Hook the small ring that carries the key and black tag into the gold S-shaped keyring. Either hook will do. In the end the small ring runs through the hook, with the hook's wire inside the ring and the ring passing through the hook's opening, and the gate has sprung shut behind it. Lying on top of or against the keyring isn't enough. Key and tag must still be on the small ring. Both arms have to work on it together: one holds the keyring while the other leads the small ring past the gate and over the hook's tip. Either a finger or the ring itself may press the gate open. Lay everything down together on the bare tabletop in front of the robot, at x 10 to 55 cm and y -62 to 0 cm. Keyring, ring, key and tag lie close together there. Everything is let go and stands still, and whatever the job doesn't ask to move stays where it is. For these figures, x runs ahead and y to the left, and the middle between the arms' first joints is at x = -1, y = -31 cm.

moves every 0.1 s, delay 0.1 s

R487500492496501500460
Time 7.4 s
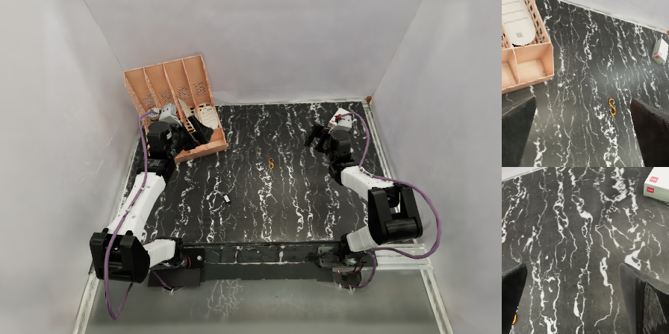C560 R558707406495530595595530495091 L448678390533530589584448486091

R474500485492502500460
R465499479488504500460
R473491484493504501474
R479484486494507501478
R480487484493509501489
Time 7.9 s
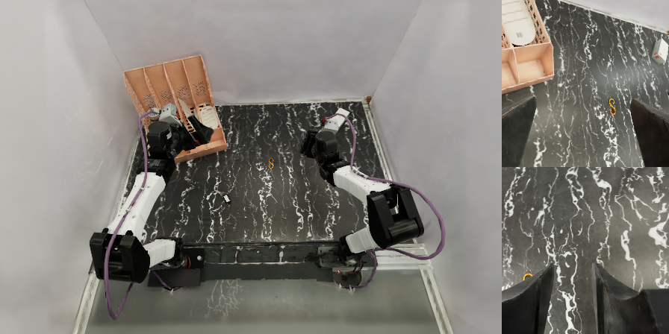C560 R547710400493541591596529494033 L448678390533530589584448486091

R472488481490510501500
R476488485493507501500
R480491484492509501500
R482497482490510501500
R474498479488510501500
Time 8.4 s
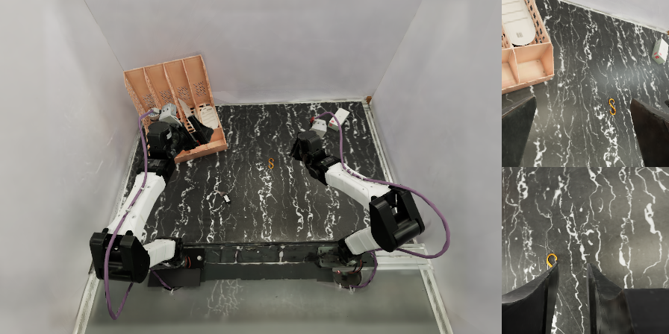C560 R536708393497550586595529487027 L448678390533530589584448486091

R477498484491508501500
R479502483489509500500
R481505481488510500500
R473503479487510500500
R479501483491507500500
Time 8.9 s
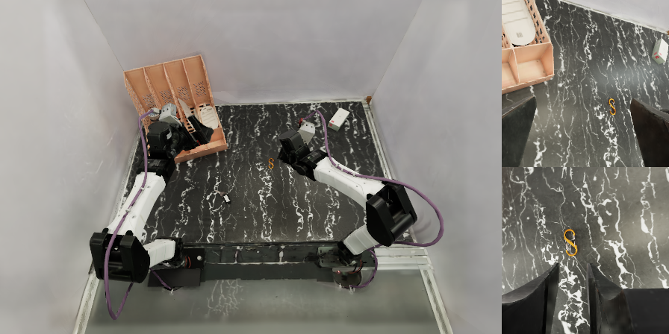C560 R523708387499561579593529478027 L448678390533530589584448486091

R480503482490508500500
R481504481489509500500
R472503479488510500500
R478502482491507500500
R480504481491508500500
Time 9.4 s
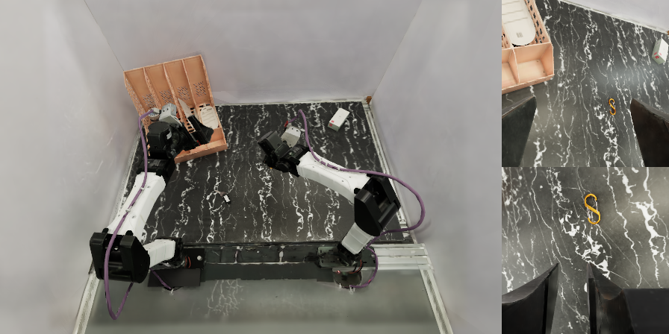C560 R510709379499572570591529471027 L448678390533530589584448486091

R482505481490508500500
R472504480488509501500
R477504482491506501500
R476507478489506501500
R478509477488506502500
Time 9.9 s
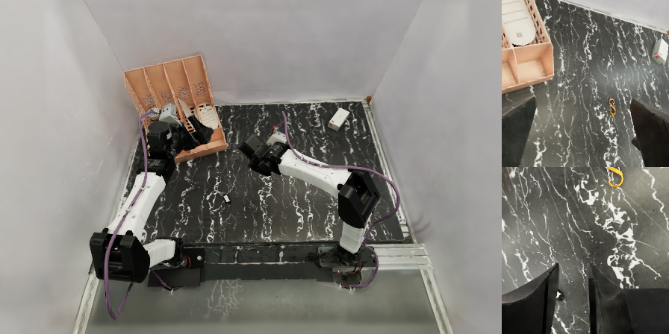C560 R498711373501579561588528463027 L448678390533530589584448486091

R468508476487506503500
R475507480490505502500
R475510477489505502500
R475511478488505503500
R468512477487506504500
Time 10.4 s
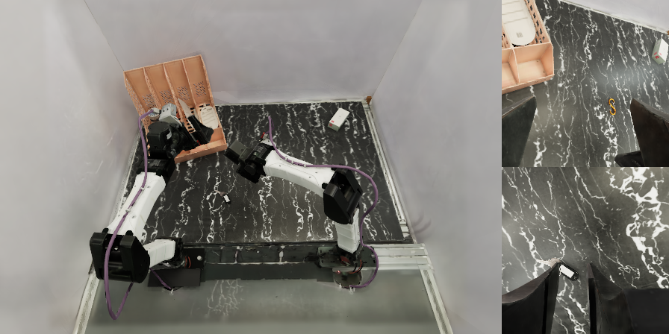C560 R487714367500585552585528455027 L448678390533530589584448486091

R475510480489504503500
R476515479488504502500
R476518480488505503500
R472519481488505504500
R477518482490504503500
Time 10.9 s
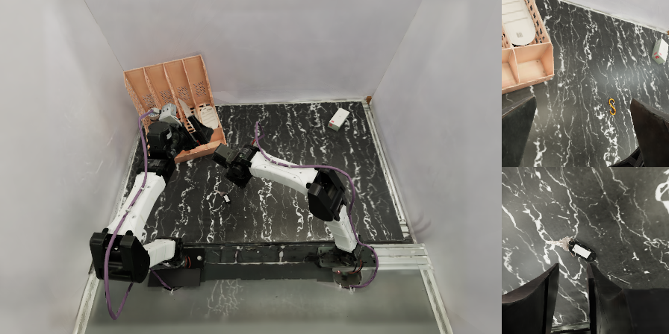C560 R475719361496591541581527448027 L448678390533530589584448486091

R482518485492503501500
R487515490496502500500
R488514493
R490514494
R491509496
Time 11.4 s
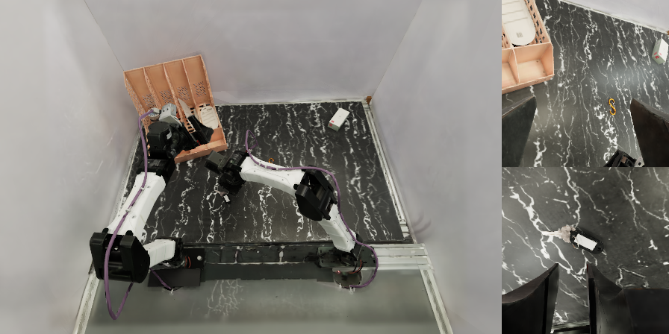C560 R469726357496594535579525444027 L448678390533530589584448486091

R492507499
R493506501
R493506502
R494508501
R495510501
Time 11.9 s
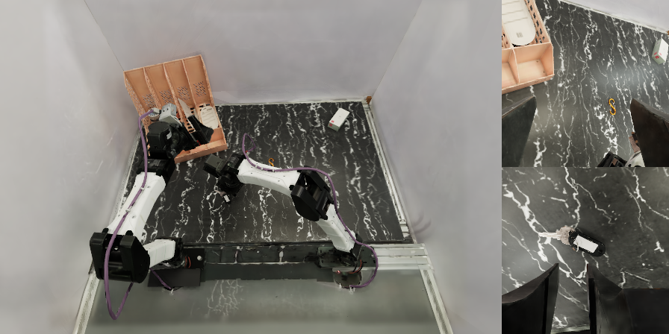C560 R467730357495594535579525444027 L448678390533530589584448486091

R496511500
R498510500
R499509499
R501508498
R502507497
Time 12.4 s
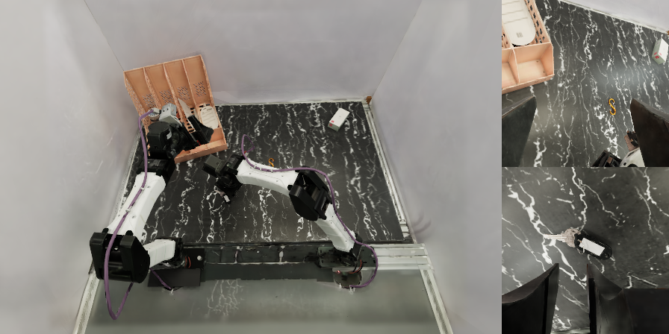C560 R466731357494593535579526444027 L448678390533530589584448486091

R502507497
R502507497
R502507497
R502506498
R502503498
hold
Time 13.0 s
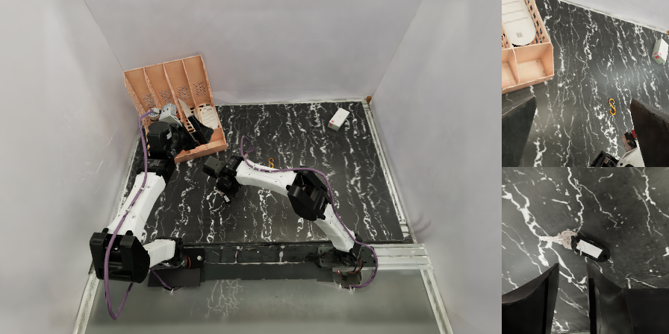C560 R466733357495594535579525444027 L448678390533530589584448486091

R502499500
R502499500
R502499500
R502499500
R502499500
R501498500
R501498500
R501498500
R500498501
R497503500500502500500
R494508500500503500500
R492511500500504500500
R490512500500504500500
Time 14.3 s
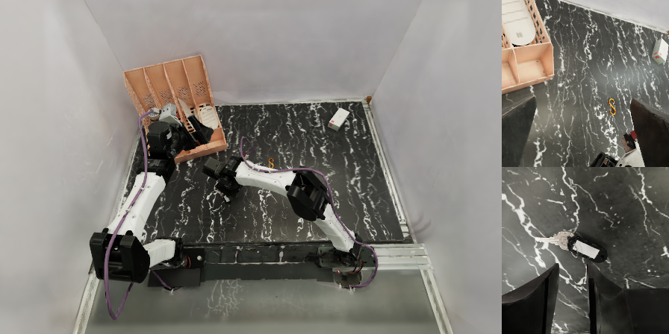C560 R466734356496594534578524442027 L448678390533530589584448486091

R491508502501503501500
R493504504502502502500
R494503506502502502500
R495505507502501502500
R495507507
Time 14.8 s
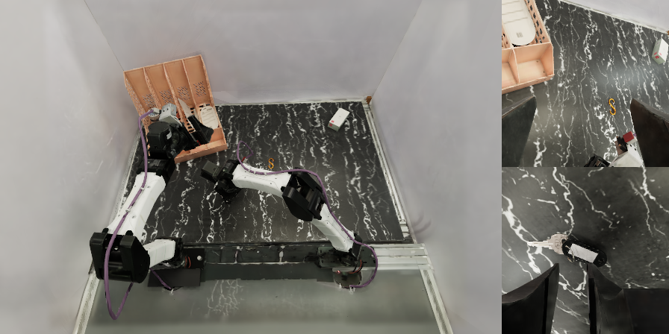C560 R465737355498594533577522440027 L448678390533530589584448486091

R495509508
R496509507
R496509507
R497507506
R497506506
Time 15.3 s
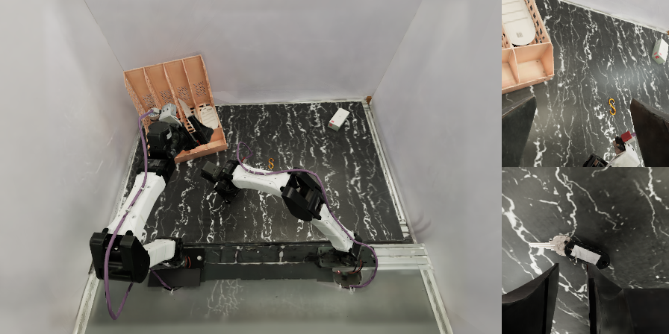C560 R464738355497594533577523440027 L448678390533530589584448486091

R497505506
R497505506
R498505505
R499503504
R500501503
